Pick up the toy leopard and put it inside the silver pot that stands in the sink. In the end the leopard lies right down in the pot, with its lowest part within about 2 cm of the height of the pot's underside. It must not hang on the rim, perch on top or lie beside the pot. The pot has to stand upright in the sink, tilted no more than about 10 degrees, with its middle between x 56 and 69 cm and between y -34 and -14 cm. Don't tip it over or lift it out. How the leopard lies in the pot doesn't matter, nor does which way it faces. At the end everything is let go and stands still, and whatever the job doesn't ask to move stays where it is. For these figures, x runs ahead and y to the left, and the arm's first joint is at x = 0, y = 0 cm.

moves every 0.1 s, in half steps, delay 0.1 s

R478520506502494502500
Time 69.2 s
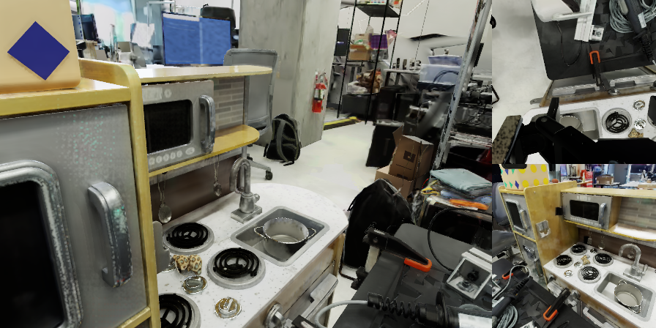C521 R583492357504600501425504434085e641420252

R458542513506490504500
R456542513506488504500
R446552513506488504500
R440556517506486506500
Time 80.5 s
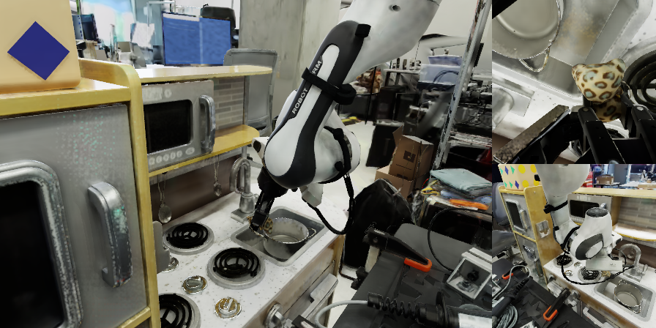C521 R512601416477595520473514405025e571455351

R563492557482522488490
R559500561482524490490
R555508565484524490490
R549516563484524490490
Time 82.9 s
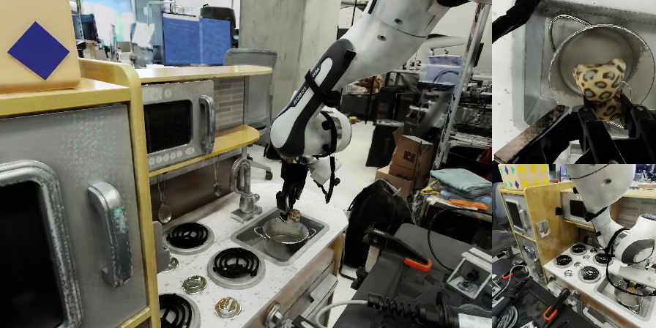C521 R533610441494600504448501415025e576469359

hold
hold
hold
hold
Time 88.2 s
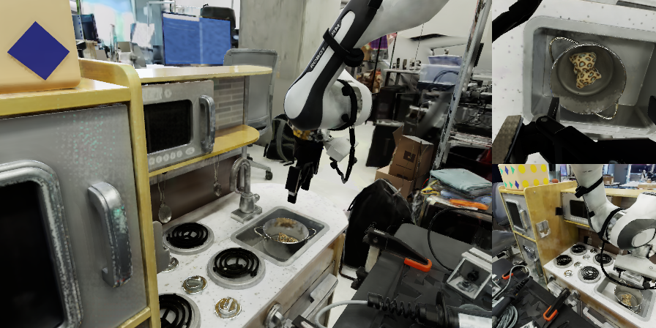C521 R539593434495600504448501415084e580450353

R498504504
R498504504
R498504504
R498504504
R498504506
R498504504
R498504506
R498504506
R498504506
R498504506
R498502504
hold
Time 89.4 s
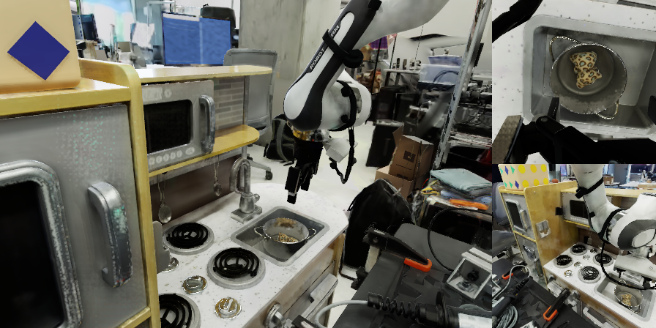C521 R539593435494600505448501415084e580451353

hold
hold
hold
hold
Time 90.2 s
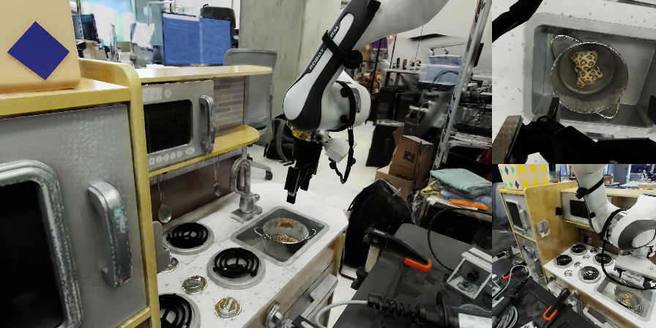C521 R538593435494600505448501415084e580451353

hold
hold
hold
hold
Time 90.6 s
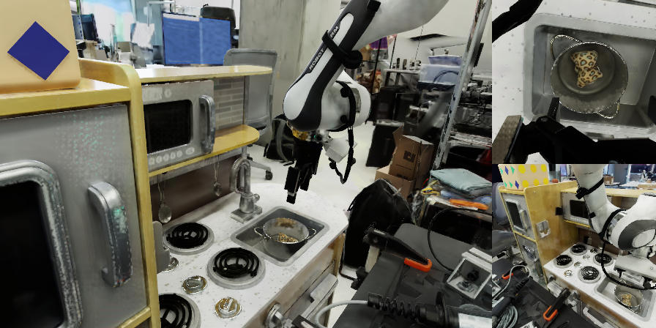C521 R538593435494600505448501415084e580451353

hold
hold
hold
hold
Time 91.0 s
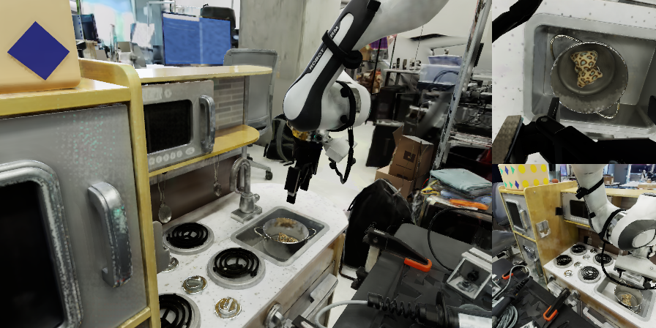C521 R538593435494600505448501415084e580451353

done
